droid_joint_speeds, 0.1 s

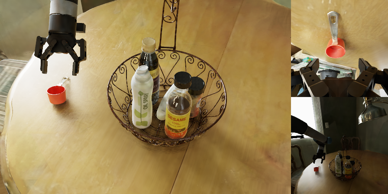R joints -148 -46 75 -70 -104 -12, 403 341 80, -49 -59 -64, 77 -64 0, 79. Camera 260 -290 675, 37 53 -76, 82 -57 0

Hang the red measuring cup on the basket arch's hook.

[0.00, 0.00, 0.01, 0.00, 0.00, 0.01, 0.06]
